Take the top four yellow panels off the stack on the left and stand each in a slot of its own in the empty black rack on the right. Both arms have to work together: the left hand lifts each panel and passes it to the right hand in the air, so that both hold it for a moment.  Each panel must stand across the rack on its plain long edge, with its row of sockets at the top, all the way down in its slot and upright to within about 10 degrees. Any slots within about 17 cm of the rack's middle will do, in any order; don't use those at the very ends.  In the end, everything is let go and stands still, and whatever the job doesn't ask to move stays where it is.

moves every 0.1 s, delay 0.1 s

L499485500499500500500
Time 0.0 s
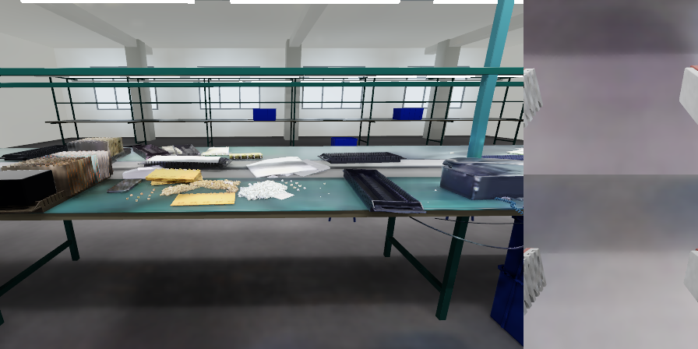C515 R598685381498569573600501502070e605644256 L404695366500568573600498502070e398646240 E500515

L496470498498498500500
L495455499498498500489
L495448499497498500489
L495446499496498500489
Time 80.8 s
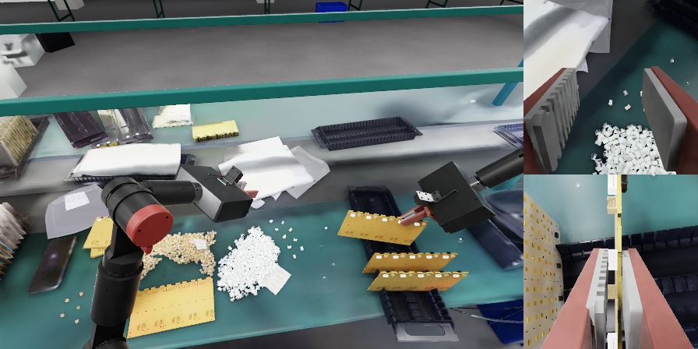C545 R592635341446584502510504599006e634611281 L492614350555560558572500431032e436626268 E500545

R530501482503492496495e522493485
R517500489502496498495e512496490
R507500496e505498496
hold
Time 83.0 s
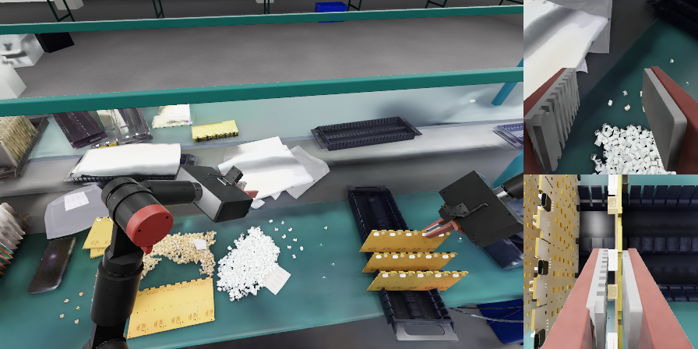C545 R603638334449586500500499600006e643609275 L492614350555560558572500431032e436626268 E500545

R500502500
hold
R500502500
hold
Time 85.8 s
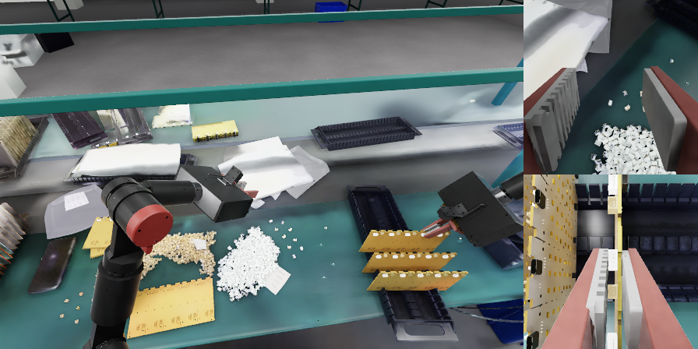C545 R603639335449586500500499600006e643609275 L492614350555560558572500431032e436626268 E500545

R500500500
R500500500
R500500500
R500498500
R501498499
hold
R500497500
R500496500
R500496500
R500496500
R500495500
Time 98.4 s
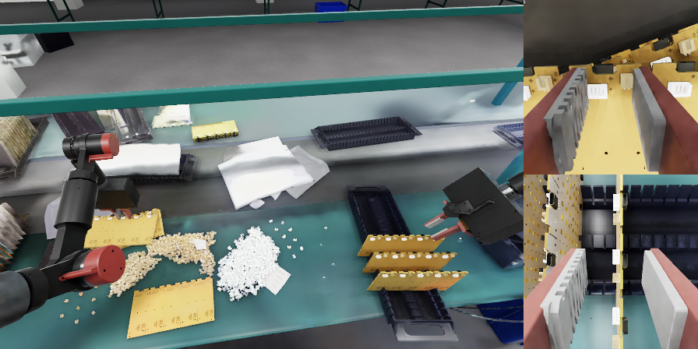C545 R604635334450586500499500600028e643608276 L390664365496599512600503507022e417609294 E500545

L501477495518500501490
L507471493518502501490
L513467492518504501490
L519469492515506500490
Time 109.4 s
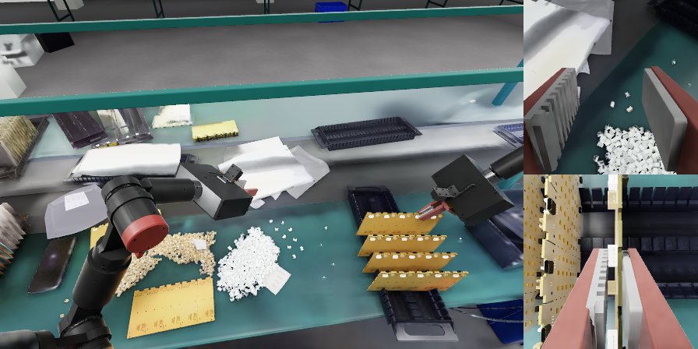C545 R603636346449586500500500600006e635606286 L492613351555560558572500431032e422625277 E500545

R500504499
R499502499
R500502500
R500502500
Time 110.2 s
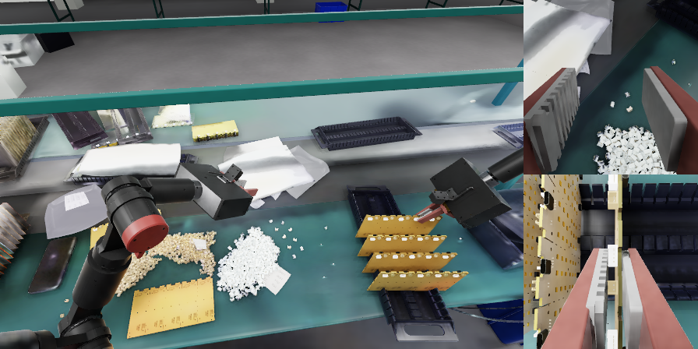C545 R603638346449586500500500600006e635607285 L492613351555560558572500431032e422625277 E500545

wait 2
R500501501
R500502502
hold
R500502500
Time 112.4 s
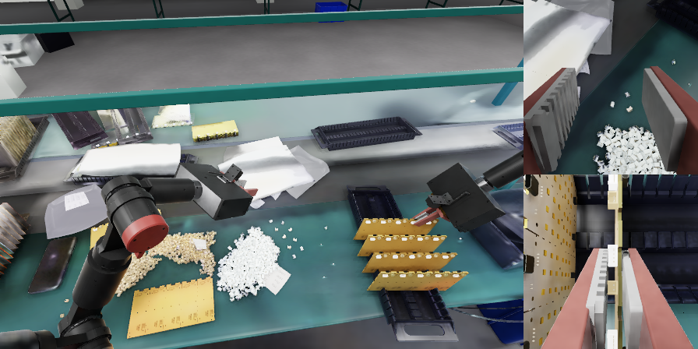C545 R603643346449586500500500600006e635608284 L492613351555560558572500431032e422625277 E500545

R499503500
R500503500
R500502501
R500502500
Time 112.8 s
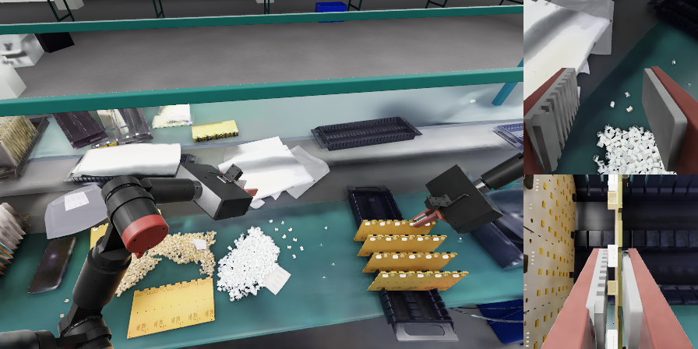C545 R603644346449586500500500600006e634609284 L492613351555560558572500431032e422625277 E500545

R500500500
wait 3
R500501500500500500522
R500500500500500500522
R500500500500500500516
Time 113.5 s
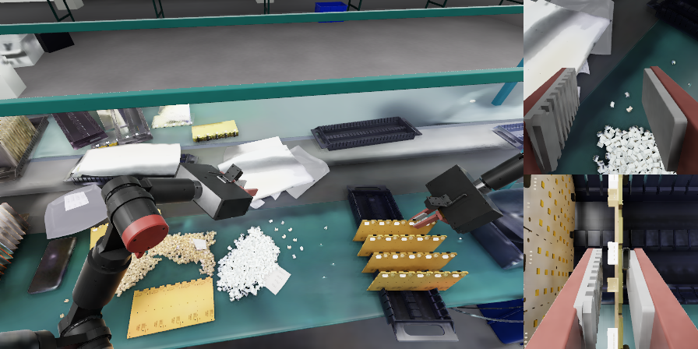C545 R603644346449586500500500600018e634609284 L492613351555560558572500431032e422625277 E500545

hold
hold
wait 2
R501489500
R503479500
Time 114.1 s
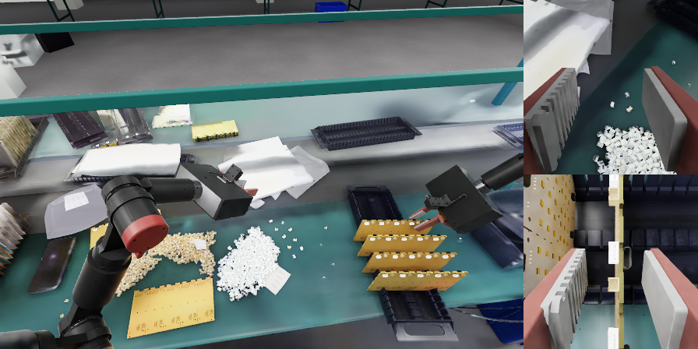C545 R603644346449586500500500600028e634609284 L492613351555560558572500431032e422625277 E500545

R504473500
R504471500
R502483501
R501496501
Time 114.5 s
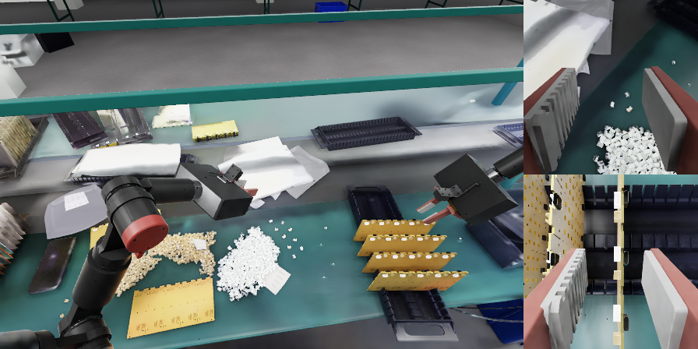C545 R604634346449586500499500600028e634605287 L492613351555560558572500431032e422625277 E500545

hold
hold
hold
hold
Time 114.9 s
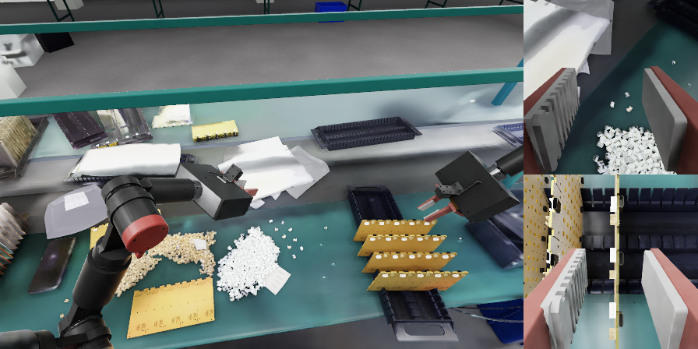C545 R604633346449586500499500600028e635605287 L492613351555560558572500431032e422625277 E500545

hold
hold
hold
hold
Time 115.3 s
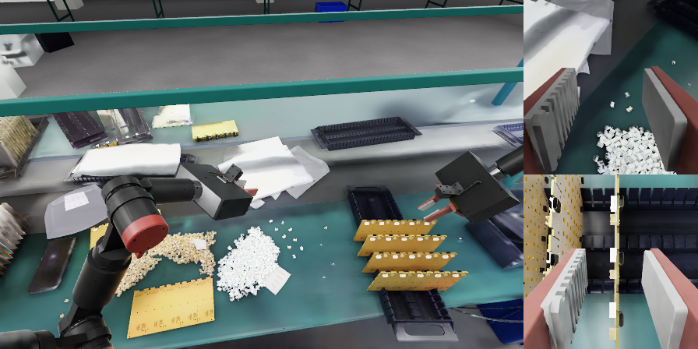C545 R604633346449586500499500600028e635605287 L492613351555560558572500431032e422625277 E500545

hold
hold
hold
hold
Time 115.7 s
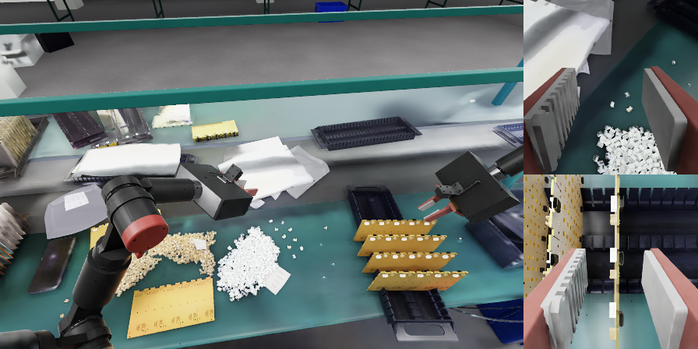C545 R604633346449586500499500600028e635605287 L492613351555560558572500431032e422625277 E500545

done
